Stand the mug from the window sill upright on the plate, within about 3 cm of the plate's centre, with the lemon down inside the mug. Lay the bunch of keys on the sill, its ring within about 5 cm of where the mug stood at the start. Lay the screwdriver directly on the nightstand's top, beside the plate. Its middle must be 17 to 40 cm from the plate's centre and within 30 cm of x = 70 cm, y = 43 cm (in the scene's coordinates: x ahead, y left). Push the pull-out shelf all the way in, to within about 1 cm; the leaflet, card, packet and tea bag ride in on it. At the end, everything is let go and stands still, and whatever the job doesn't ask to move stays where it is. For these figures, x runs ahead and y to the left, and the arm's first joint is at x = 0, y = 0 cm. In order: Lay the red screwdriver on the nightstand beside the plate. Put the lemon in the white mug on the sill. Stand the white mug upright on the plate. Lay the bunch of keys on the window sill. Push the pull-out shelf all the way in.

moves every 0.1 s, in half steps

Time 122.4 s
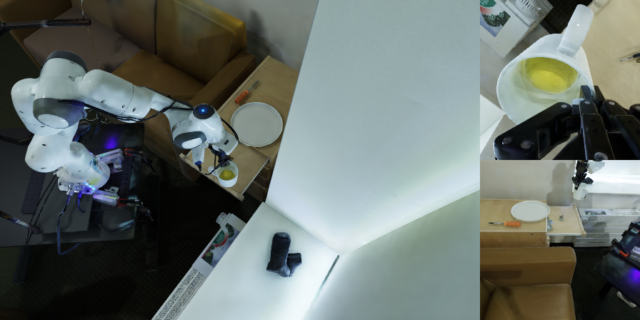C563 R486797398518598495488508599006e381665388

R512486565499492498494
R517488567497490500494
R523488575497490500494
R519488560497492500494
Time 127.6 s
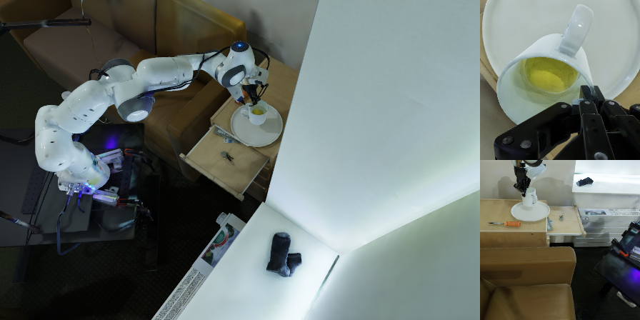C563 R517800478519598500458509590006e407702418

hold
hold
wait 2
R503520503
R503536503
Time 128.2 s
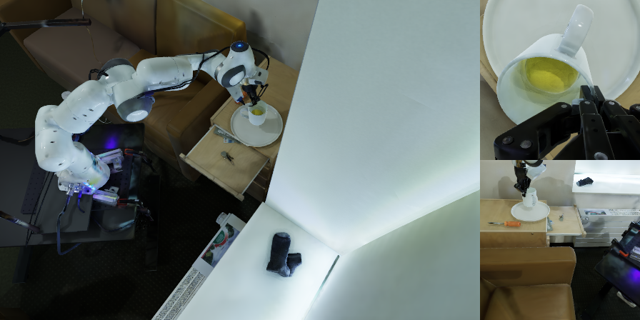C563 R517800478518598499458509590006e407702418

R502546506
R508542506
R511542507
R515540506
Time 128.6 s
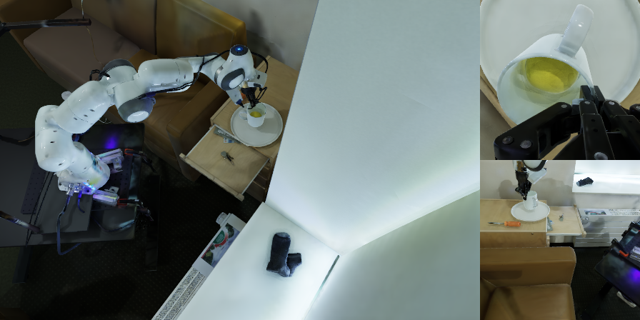C563 R515805478517598500457508590006e408703418

R515538506
R516536507
R516534507
R518532509
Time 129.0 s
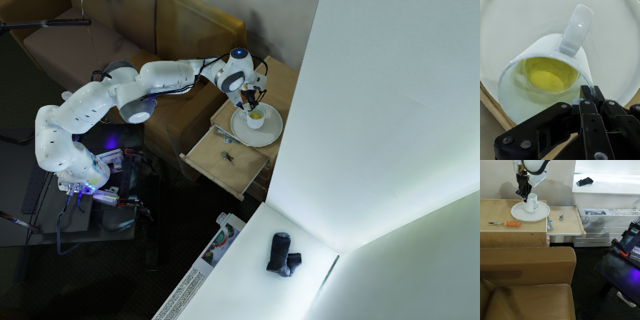C563 R515808478517599500457507590006e408705418

R518532509
R519528507
R519522507
R519516507
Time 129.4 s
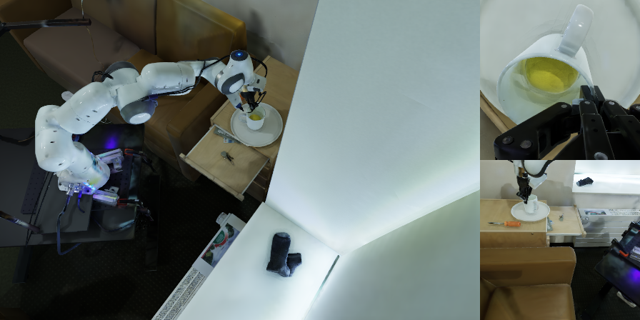C563 R515810478517599500457507590006e409706418

R520514509
R520512509
R520512509
R519512507
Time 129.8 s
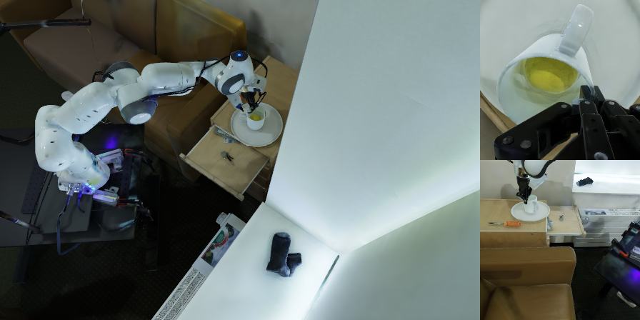C563 R516811479518598500458507590006e409707418

R516508507
R512506505
R510504502
R506504501
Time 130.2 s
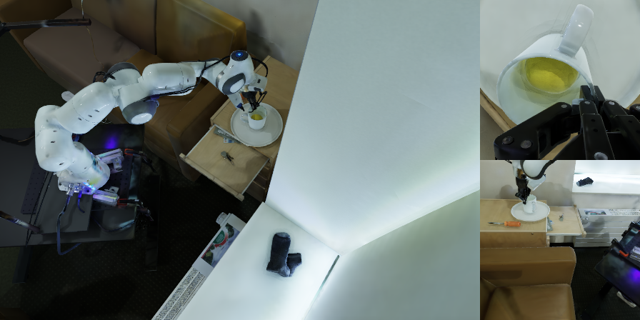C563 R517812480519598500458508590006e409708419

R504504499
R500504497
R499504498
R497504497
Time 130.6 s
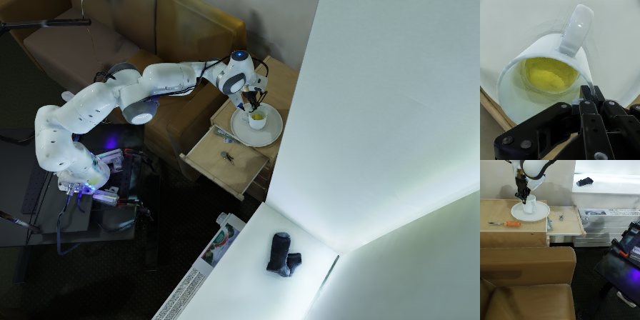C563 R518812480520598500458508590006e409709419

R497504497
R497504497
R497504497
R497504497
R497504497
R497504497
R497504497498498501520
R497504497498498501520
R497504497498500501519
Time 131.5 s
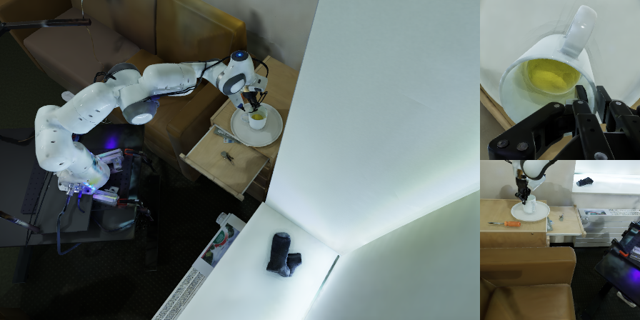C563 R518812479520598499458509590021e409709419

R497500503501500502509
R497496505
R497494505
R497496505
R497496505
R495496504
R495498504
R497498503
R496498501
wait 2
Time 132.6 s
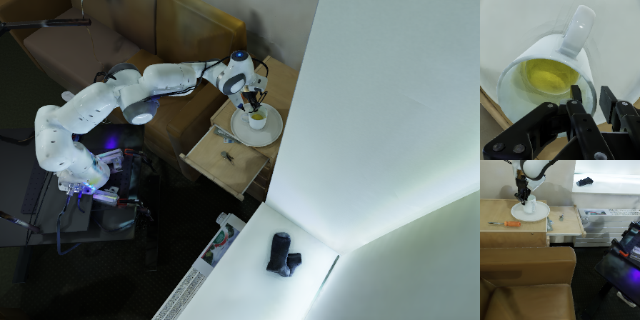C563 R518812480520598500458509590026e409709420

hold
hold
hold
hold
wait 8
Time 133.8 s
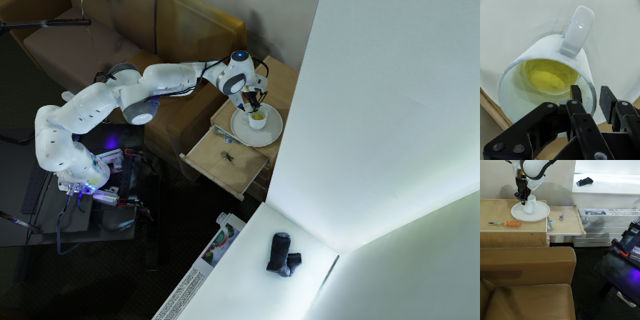C563 R518812480519598500458508590026e409709419

R488458495498502501522
R475414489498504501522
R464414463500518503518
R452430436498532504509
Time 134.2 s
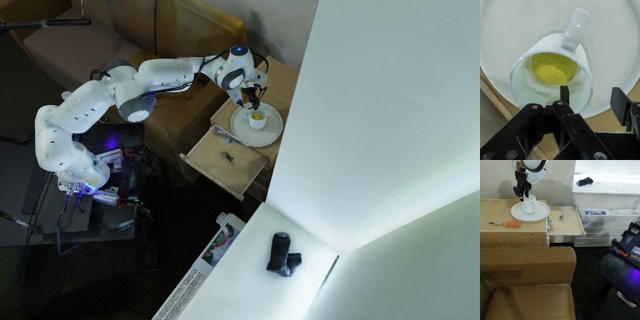C563 R516805479519598500459508591048e408704418

R455462433498532504500
R453492422498538504500
R452506415499542506500
R464510431500536503500
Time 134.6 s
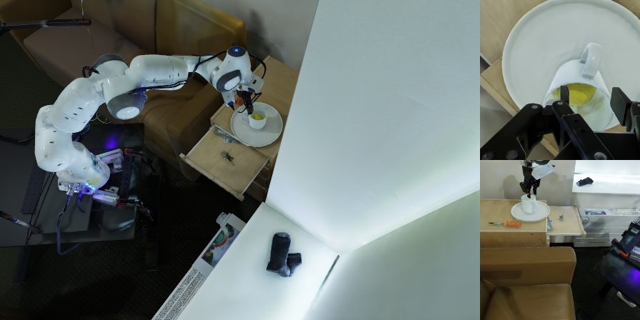C563 R509800467513599496477507597048e404693413

R467506429501538502500
R466504424502544499500
R474502438502536499500
R471504433502540499500
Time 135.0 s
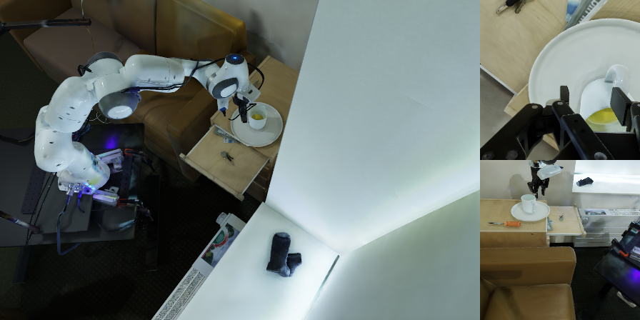C563 R504801457509599494494506600048e401687410

R468504427503544497500
R477504444503536497500
R474508438503540497500
R473512436503546497500
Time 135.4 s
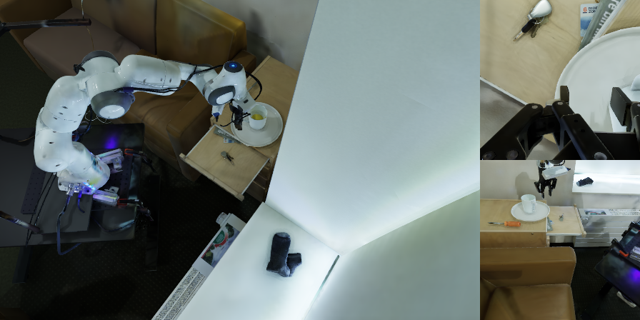C563 R500803448506600493513506599048e399683407

R471522431504552499500
R472528429504554499500
R475534432506556498500
R476536437506556498500
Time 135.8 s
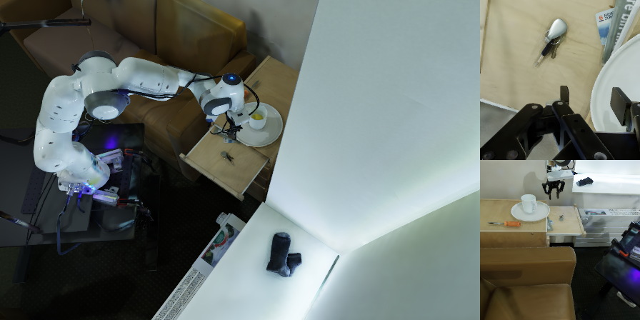C563 R494807437502600494537505593048e398681405

R478542443506556498500
R482546447506556498500
R492532465505540496500
R495532473503538495500
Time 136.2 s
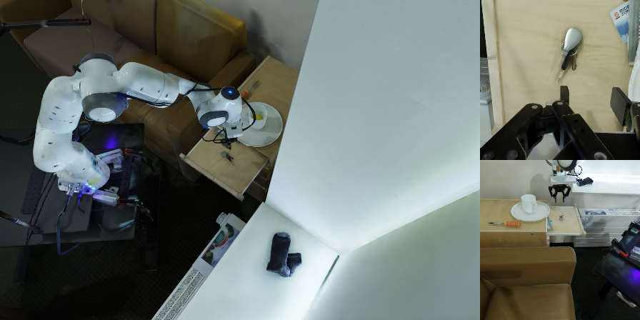C563 R491813430499600496556503583048e398681403

R498532476503536495500
R499534477502536496500
R504526483502528496500
R508524485502524496500
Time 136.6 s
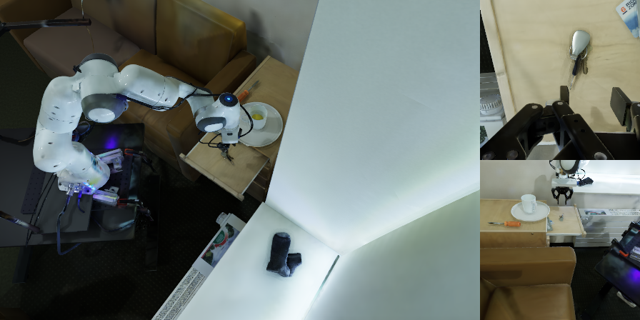C563 R488817426498600498569503572048e398681402

R513524487502522493500
R513526487502522493500
R513528487501520494500
R513528487502520496500
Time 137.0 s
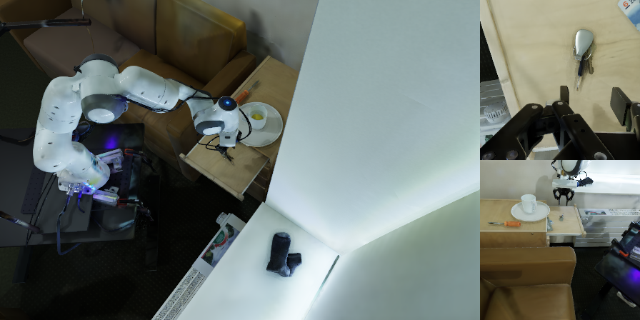C563 R487819424498600499574502567048e398681402

R514528488502518496500
R514528488501518494500
R516524492501514494500
R517520496501510494500
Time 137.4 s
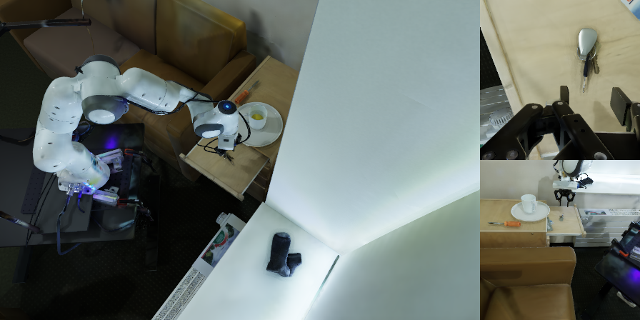C563 R486821422497600500578502562048e398681401

R519514497501508494500
R520512499499508493500
R520512499499506493500
R520512499499506496500
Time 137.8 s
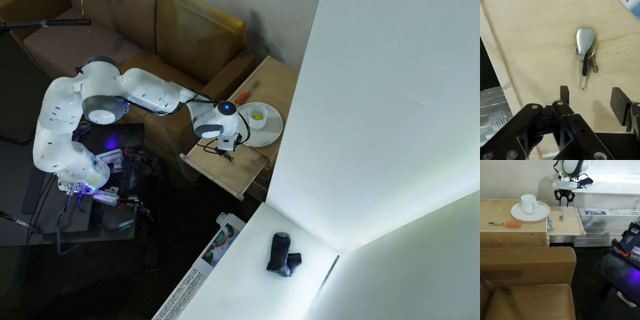C563 R487821422498600501579501561048e399682401

R514512498
R513510500
R513506503
R513502503
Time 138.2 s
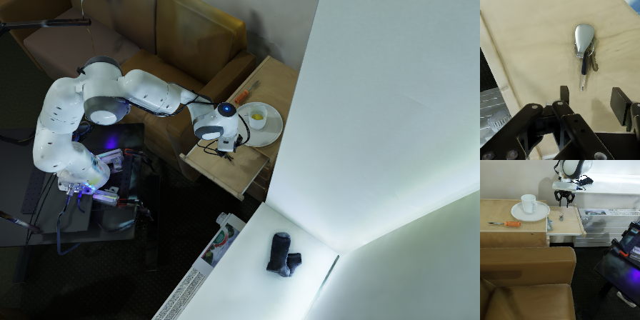C563 R487823422499600501581500559048e399682401

R510498502
R504498502
hold
hold
